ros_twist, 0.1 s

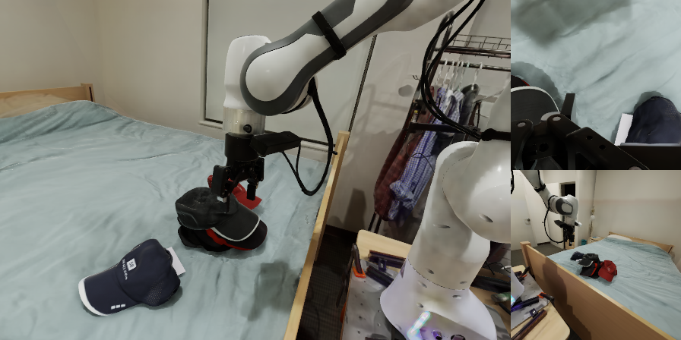R 422 77 249, -6 12 -99, 21 97 10, 88. Camera 199 529 570, 35 -84 -41, -90 -42 9

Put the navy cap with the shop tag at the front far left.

twist: {linear: {x: 0.207, y: 0.071, z: -0.170}, angular: {x: 0.34, y: -0.31, z: -0.88}}
gripper: {position: 0.088}
